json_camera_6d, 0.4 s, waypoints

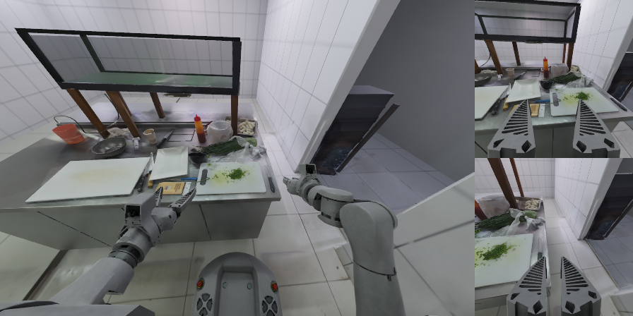R 263 108 675, 4 -4 100, 100 7 -4, 37. L -228 124 510, 3 -35 94, 100 3 -2, 119. Base. Camera 654, 2 -74 -67
{"right": {"position": [0.263, 0.108, 0.675], "rotation": [0.068, -0.997, -0.041, 0.997, 0.069, -0.037], "gripper": 0.037}, "left": {"position": [-0.228, 0.124, 0.510], "rotation": [0.022, -0.937, -0.347, 0.999, 0.032, -0.024], "gripper": 0.119}, "base": [0.000, 0.000, 0.000]}

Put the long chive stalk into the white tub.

{"right": {"position": [0.263, 0.108, 0.675], "rotation": [0.068, -0.997, -0.041, 0.997, 0.069, -0.036], "gripper": 0.039}, "left": {"position": [-0.228, 0.124, 0.510], "rotation": [0.022, -0.938, -0.347, 0.999, 0.032, -0.024], "gripper": 0.119}, "base": [0.007, 0.000, -0.040]}
